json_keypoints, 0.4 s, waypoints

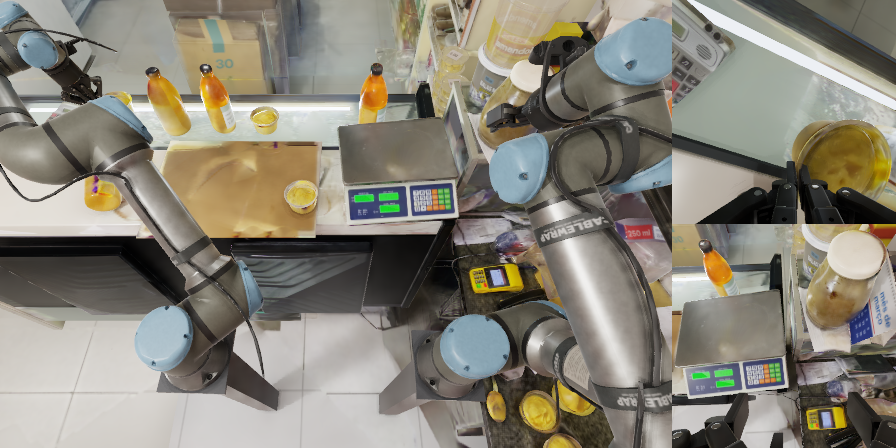R 371 -376 424, 50 -2 -87, -1 -100 2, 88. L 727 731 128, 8 -17 -98, 41 -89 19, 6. Camera -170 -32 956, 51 1 -86, 2 -100 1
{"right": {"points": [311.1, -373.7, 528.2, 371.4, -322.3, 423.3, 370.3, -429.8, 425.0]}, "left": {"points": [717.0, 751.5, 245.7, 732.3, 719.3, 130.4, 721.8, 742.0, 125.5]}}

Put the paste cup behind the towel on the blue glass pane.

{"left": {"points": [744.2, 725.7, 192.8, 759.1, 696.3, 77.0, 750.4, 713.9, 73.1]}}
